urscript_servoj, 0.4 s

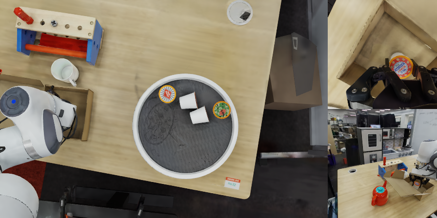R joints 1 18 14 -131 -9 149 77, 509 142 37, -1 0 -100, 83 56 -1, 47. Camera 485 -200 1039, 7 1 -100, 11 -99 -1
servoj([0.0114, 0.3094, 0.2494, -2.2918, -0.1608, 2.5958, 1.3425])
rq_move(118)

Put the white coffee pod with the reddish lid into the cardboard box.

servoj([0.0101, 0.3040, 0.2495, -2.3046, -0.1593, 2.6088, 1.3412])
rq_move(49)
